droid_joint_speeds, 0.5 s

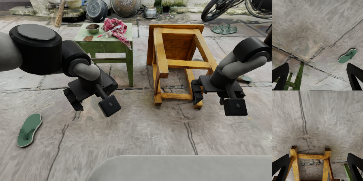R joints -28 85 -19 -143 -14 -48 -85, 353 -184 491, 3 -1 -100, 1 100 -1, 89. L joints -86 84 -87 -140 -22 2 -73, 342 194 510, 14 14 -98, -66 75 2, 89. Torso joints 120. Base. Camera 64 60 845, 69 0 -72, 0 -100 0

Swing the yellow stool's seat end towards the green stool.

[0.00, 0.00, 0.00, 0.00, 0.00, 0.00, 0.00, 0.01, 0.00, -0.01, 0.02, 0.00, 0.01, -0.02, 0.02, 0.01, 0.000, 0.000, 0.000, 0.000]
